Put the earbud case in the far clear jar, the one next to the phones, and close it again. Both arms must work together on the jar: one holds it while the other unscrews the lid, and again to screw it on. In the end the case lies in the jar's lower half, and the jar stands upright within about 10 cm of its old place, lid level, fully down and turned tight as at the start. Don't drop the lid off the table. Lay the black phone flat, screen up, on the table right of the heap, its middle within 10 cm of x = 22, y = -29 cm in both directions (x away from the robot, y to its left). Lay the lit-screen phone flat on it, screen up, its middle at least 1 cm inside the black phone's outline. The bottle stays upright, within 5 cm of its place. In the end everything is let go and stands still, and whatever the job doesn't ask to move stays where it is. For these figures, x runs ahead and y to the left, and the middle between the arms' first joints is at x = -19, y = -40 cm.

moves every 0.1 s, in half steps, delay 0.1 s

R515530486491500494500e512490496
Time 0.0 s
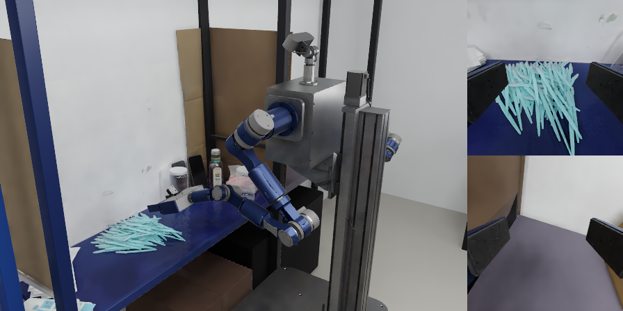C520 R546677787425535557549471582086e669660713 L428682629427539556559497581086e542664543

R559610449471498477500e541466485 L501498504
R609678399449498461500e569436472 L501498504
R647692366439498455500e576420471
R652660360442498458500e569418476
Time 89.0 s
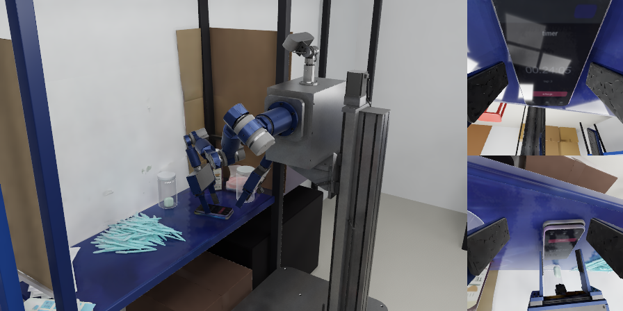C520 R508709687454588508466491406087e595671719 L476716688532594487537500593086e487641637

L469448455
L462442449
L457442442
L457444442
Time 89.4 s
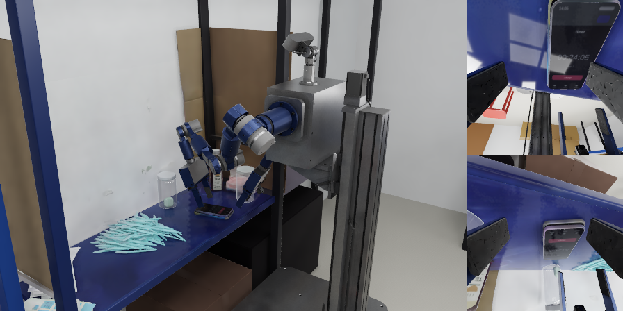C520 R508709687454588508466491406087e595671719 L469704679532594487537500593086e486644633

L459446441
L455446439
L472470466
L494494492
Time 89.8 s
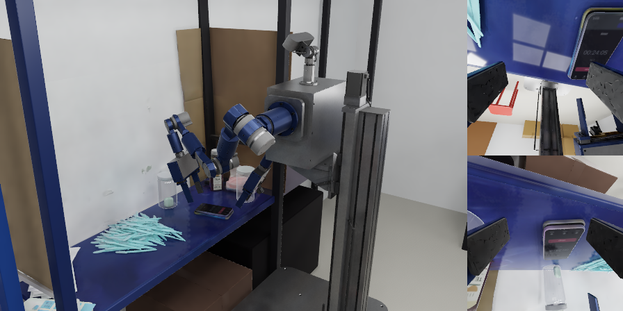C520 R508709687454588508466491406087e595671719 L460693666532594487536501593086e482646630

hold
hold
hold
hold
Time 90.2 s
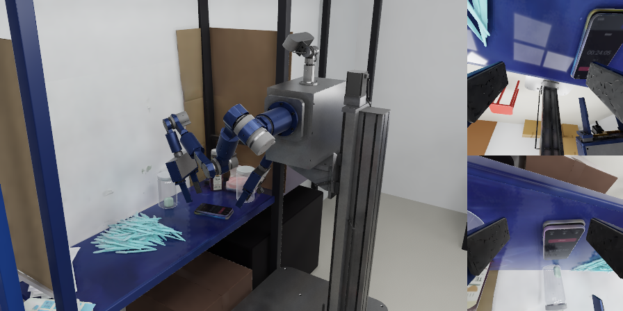C520 R508709687454588508466491406087e595671719 L460692665532594486536501593086e481646630

hold
hold
hold
hold
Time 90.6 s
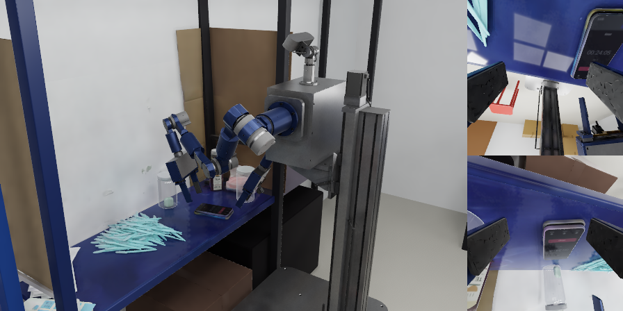C520 R508709687454588508466491406087e595671719 L460692665532594487536501593086e481646630

hold
hold
hold
hold
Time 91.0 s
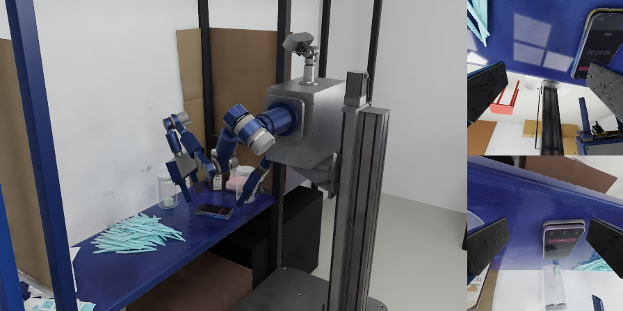C520 R508709687454588508466491406087e595671719 L460692665532594487536501593086e481646630

done
